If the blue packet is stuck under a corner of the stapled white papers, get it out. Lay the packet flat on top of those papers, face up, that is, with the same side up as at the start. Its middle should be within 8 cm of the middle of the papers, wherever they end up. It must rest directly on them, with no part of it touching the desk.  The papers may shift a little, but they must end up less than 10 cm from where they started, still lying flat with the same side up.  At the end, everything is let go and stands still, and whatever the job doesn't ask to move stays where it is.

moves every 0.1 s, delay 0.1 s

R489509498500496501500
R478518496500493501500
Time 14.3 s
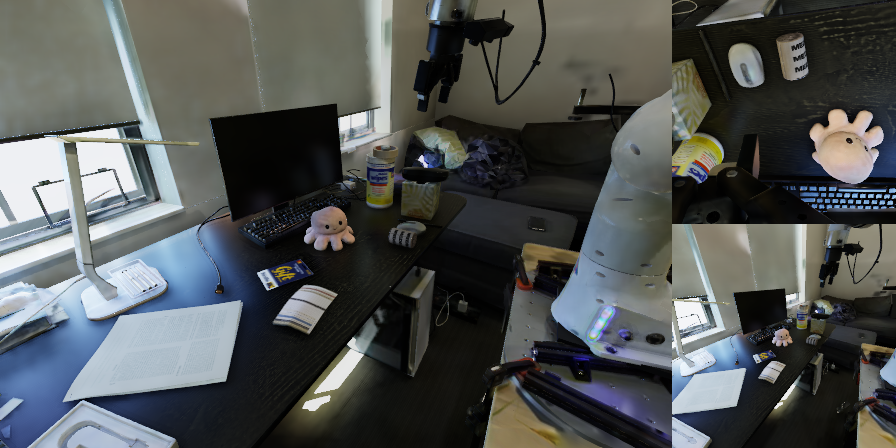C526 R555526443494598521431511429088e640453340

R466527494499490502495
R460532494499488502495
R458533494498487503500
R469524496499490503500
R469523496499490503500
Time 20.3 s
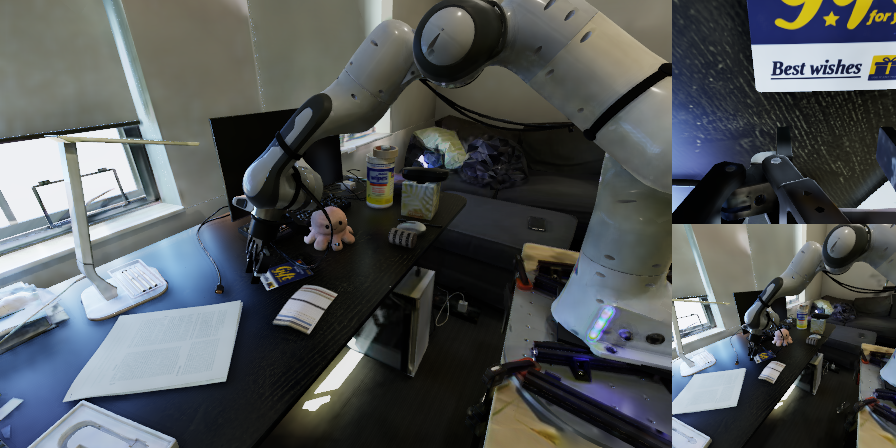C526 R439623420467592482548500412054e549497394

R495499501
R495499501
R495499501
R496499501
R498500502
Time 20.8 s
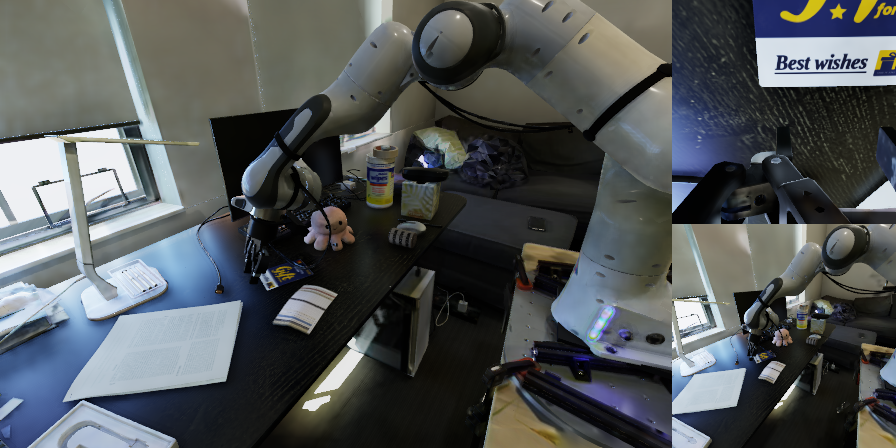C526 R438623420466592481549500413054e548497395

hold
hold
hold
hold
hold
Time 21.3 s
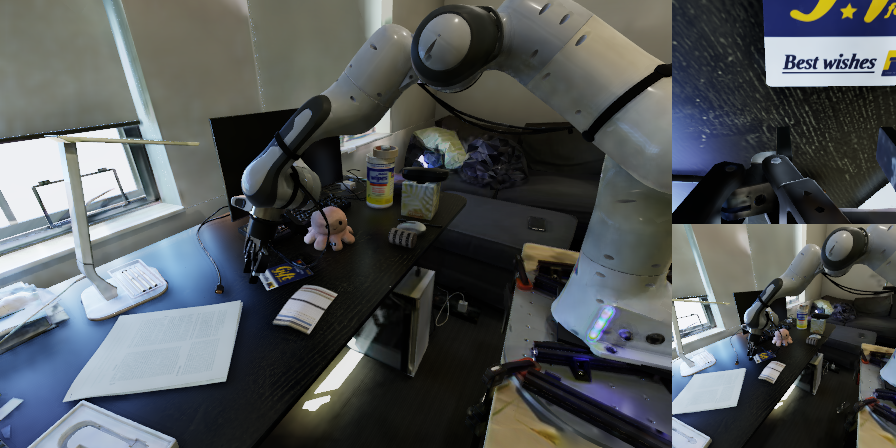C526 R437623421466592480550500413054e548498396

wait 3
R502502499
R503506499
R504510498
R504514498
R503516499
R502516500
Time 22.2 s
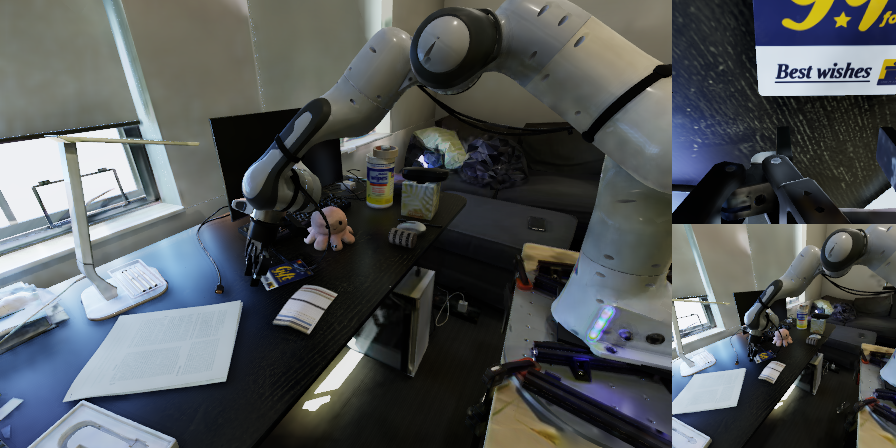C526 R438625420467592480550499414054e548499396

R503513505
R505511509501502502500
R510511514501504502500
R516512517501506501500
R522509519501508501500e507494508
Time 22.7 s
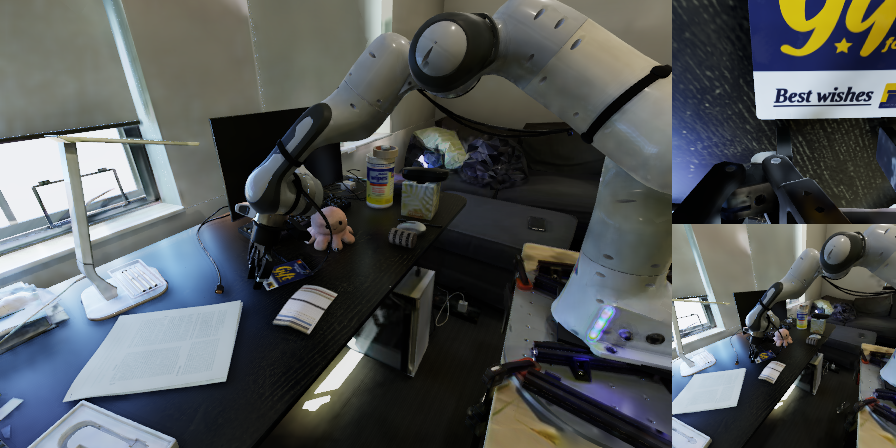C526 R439628421467592479550498413054e548500397

R527509521501509501500
R531508520501510500500
R535509518501511499500
R537511515501512499500
R538509514501513498500
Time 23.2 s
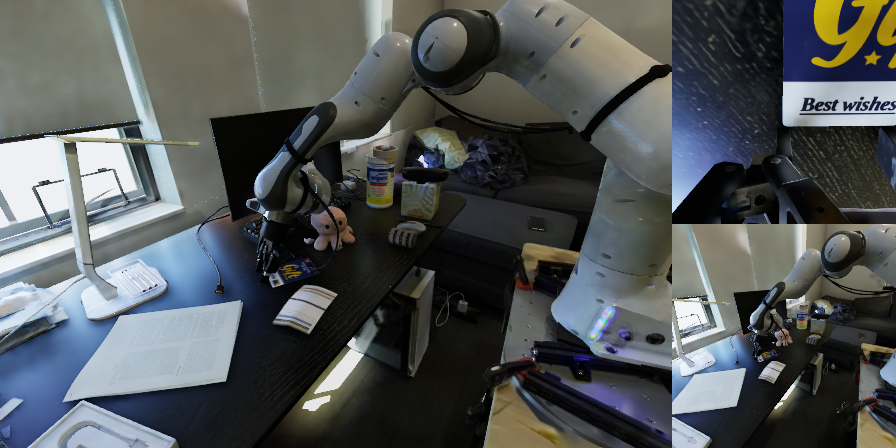C526 R444628429463591483541500409054e551499400

R540511514501513498500
R544510516501516498500e512483504
R550512518501519498500
R551510516500517497500
R549511513500516497500
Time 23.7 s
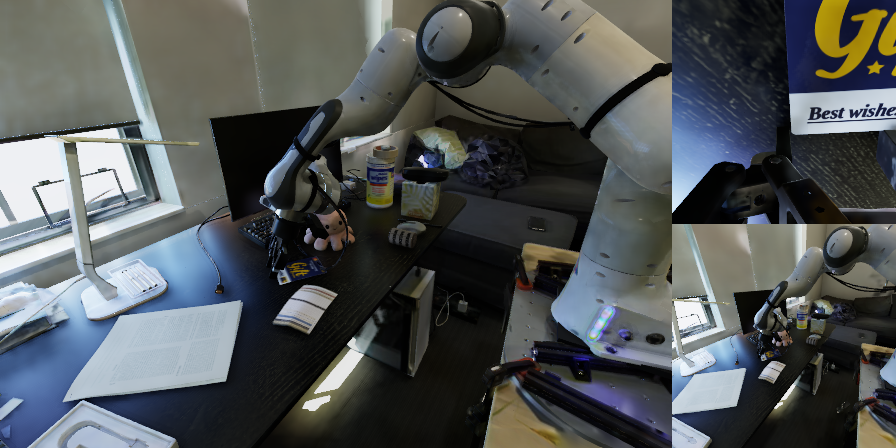C526 R449628434461591488530500405054e553496401

R547509511501515497500
R549511510501516497500e511484502
R555509510501519497500
R559508511500519497500e516479503
R565509512500522497500
